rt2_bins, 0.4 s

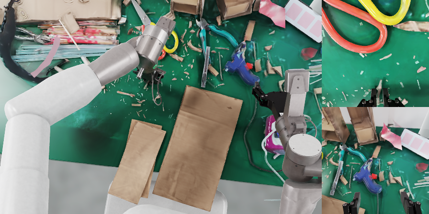R 462 -224 176, 79 14 -59, 17 -99 -1, 70. L 485 110 15, -1 0 -100, -25 -97 0, 11. Camera 110 18 1125, 26 4 -97, 15 -99 0

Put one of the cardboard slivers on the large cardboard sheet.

0 128 128 128 128 128 128 0 115 92 136 127 128 99 255
